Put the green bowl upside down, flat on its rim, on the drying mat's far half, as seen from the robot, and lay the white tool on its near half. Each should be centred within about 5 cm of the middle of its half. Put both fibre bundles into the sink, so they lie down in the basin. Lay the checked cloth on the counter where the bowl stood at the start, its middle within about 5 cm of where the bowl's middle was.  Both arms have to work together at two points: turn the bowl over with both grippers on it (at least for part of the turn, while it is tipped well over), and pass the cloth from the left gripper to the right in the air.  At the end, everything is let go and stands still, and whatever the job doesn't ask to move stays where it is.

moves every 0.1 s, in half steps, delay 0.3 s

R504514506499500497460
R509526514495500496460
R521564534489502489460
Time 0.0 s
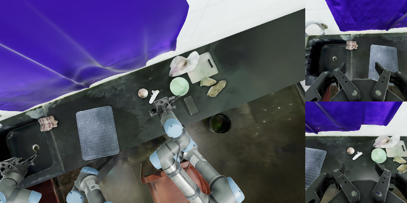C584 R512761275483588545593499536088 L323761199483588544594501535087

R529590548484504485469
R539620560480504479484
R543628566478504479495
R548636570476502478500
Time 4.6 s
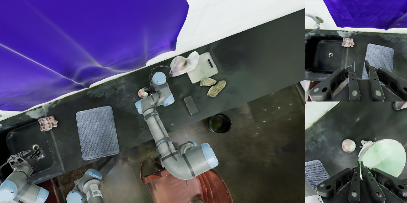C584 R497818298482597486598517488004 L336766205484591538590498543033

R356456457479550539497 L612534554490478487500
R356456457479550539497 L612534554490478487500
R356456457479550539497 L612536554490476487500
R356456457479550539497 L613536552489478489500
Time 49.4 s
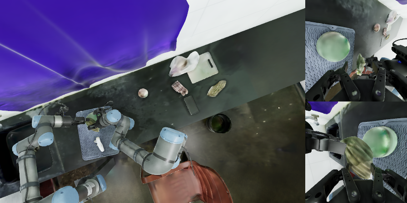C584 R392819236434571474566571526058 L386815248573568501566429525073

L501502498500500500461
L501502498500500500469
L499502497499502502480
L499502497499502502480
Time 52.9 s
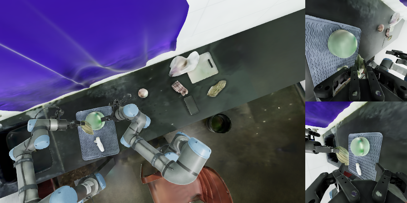C584 R424808253436576486574565519088 L374818241572569502566431529019

R635510578505524487500 L362524430498488506490
R636510576505524487500 L362524430498488506490
R638512570503524486500 L362524430496488505490
R639512568501522485500 L360526429497488503490
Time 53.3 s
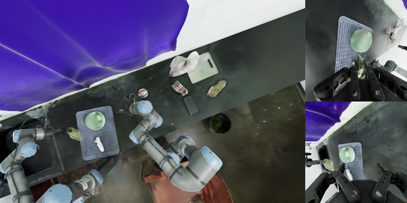C584 R449809268442581499581558508088 L348823228569572507566433535019

R639512567501522485500 L359524431496488505490
R639510567501522487500 L359526431498488506490
R641512563501522487500 L359524431498488506490
R642512561499522487500 L358526430498488506490
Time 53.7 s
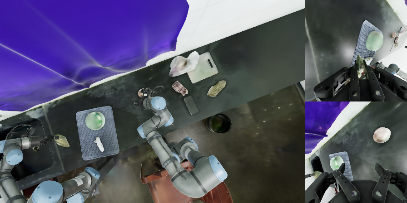C584 R474812281450586508586551497088 L323827215566574510565436541019

R643514557499520487500 L359532431496488505490
R644514555499520487500 L363540432496488505490
R645516552497520486500 L374566438499490504490
R646516550497520486500 L383586442499492504490
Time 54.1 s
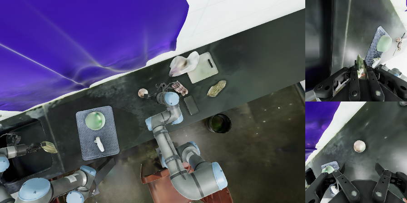C584 R500814292459590515589543484088 L297832202563577514564439547019

R647516546496520488500 L406616455499494504490
R648516544496520488500 L424630464
R649518542494520489500 L450648479
R649518541492520488500 L465652486
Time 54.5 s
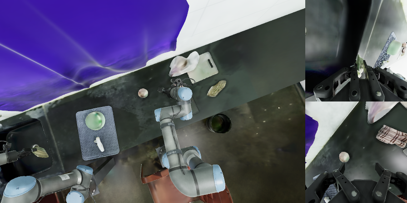C584 R527817302469593518590535472088 L275845191560578517562442552019

R649520536492520488500 L473652492
R650520532492518488500 L478650491
R651524530491518490500 L481622493
R652526529491518490500 L485596494
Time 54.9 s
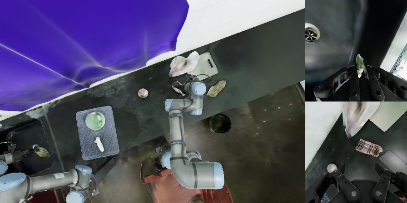C584 R554820309479596518587527460088 L265871187559579517562442553019

R650528523491518490500 L493564497
R650530522491518490500 L496550499
R651532520490518492500 L497526501500498500525
R652534518490518494500 L497512501500498500525
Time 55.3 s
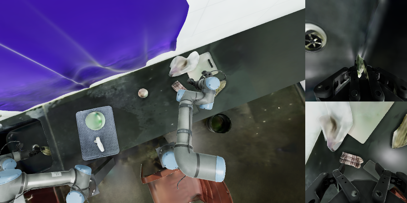C584 R582824315487598514584518448088 L263893185559579517562442553019

R651536513488518493500 L497502501500498500525
R650536511488518493500 L498502499500500500515
R646542511488518493500
R644546510490518494500
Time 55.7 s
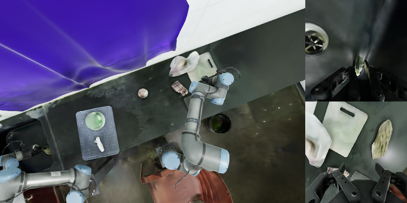C584 R609829319494599509578511438088 L262897185559579517562442553035

R609568508491512495500
R576584504493508495500
R532576501
R516554502
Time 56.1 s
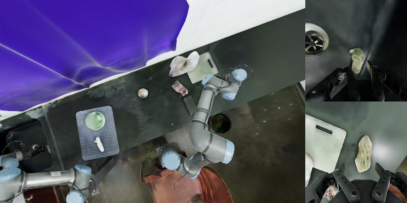C584 R636837321499600502571503429088 L262897185559579517562442553043

R502526501
R501514498
R501504498
hold
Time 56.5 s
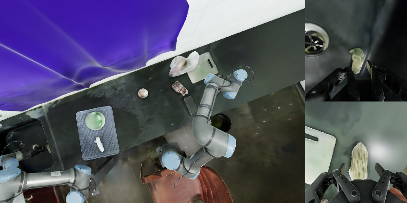C584 R642848321501600500569500428088 L262897185559579517562442553043

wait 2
R502516501 L490486498
R500530500 L481474495
R499546497 L465432491
R499554497 L455398489
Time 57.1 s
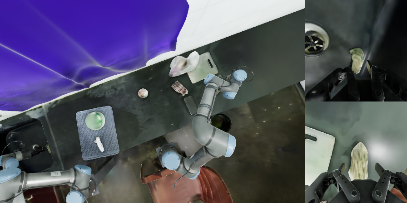C584 R642850321500600500569500428088 L262897185559579517562442554043

R499548497 L474358496
R499538497 L500344504
R499520497499500502460 L520346510
R500512500499500502460 L522360511
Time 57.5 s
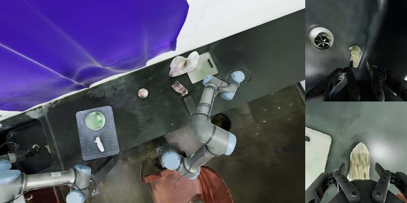C584 R642857321500600500569500428088 L256884184560579517561442554043

R500504500500500500460 L514400508
R500502500500500500460 L510430506
R499502497500500500460 L505470504
R498500499500500500460 L501484503
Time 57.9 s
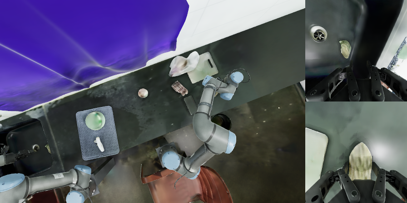C584 R642861321500600500569500427066 L259858185559579517561442554043

R500500500500500500460 L499496502
hold
hold
hold
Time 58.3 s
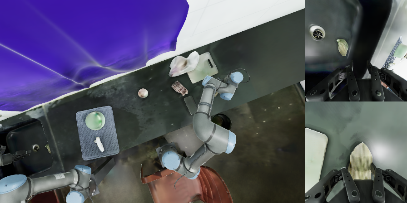C584 R642861321500600500569500427059 L260852185559579517561442554043

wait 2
R496486499
R494472498
R485434494
R479404494
R452378490502498501490
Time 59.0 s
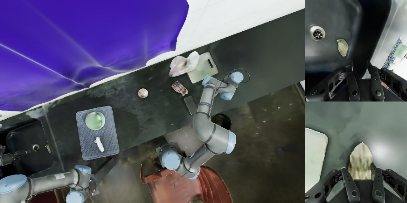C584 R642860321500600500569500427059 L260852185559579517562442553043

R432374487504496501490
R394402481507490505490
R372432476510486506490
R353468475512482507490
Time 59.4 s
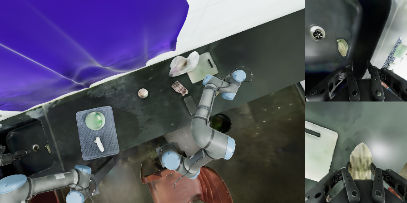C584 R636843319500600500569501428059 L260852185559579517562442553043

R350482477512482507490
R348492478512482507490
R349492476512482509490
R349490474512482509490
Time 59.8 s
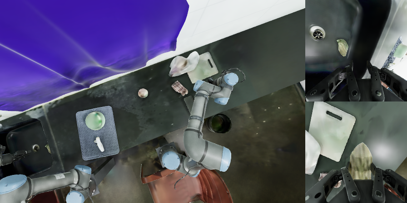C584 R616832315496600506574507433059 L260852185559579517562442553043

R349490474510482508490
R348490471510482508490 L506492502
R349492470509482510490 L509484504
R350492468509482510490 L524462509
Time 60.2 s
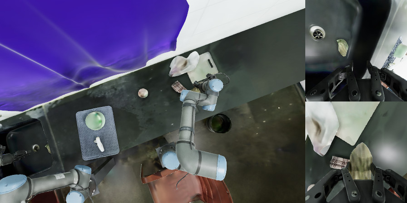C584 R585830310489599513582516445059 L260852185559579517562442553043

R350492468508482512490 L534446513
R350490466508480512490 L552424520
R350492466506480511490 L563416524
R351492464506480511490 L581414529504500501530
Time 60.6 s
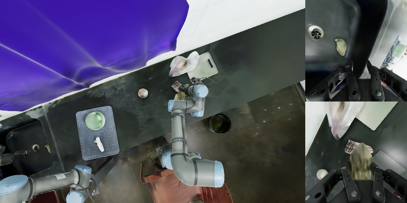C584 R557829305481597517586524456059 L262847186559579517562442553043

R352492462506480513490 L587420529506500502530
R352490460506480513490 L599432532508500501529
R351490459504480512490 L602440535508500501515
R351492458504480512490 L610456536511500500500
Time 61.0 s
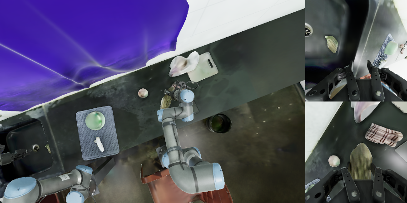C584 R529828298472594518589532468059 L275832191559579518562442553052

R352492456501480513490 L612464537510500502500
R353492454501480513490 L617474536513500501500
R353490452501480513490 L617474536512500502500
R354492450501478513490 L617476536515500501500
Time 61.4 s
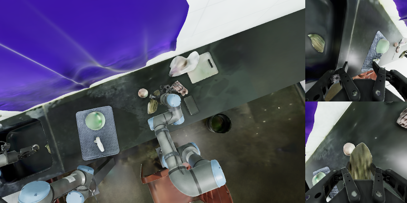C584 R502826291462591516589540481059 L294822197558578523562439549074

R354492450499478513490 L616476538514500503500
R355494448497478514490 L616478538514500503500
R355492448499478515490 L617478536512500502500
R356492446497478514490 L617476536513502501500
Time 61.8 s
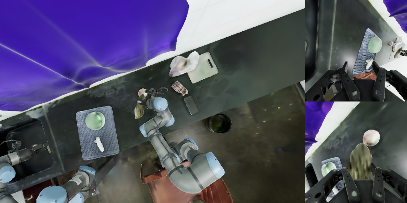C584 R475824282453587511587548493059 L316817204557577529563436544074

R356492446498478512490 L615476536513502501500
R356492446496478511490 L614476538515500501500
R356492445497476514490 L617476536514500503500
R357492443495476513490 L617476536512500502500
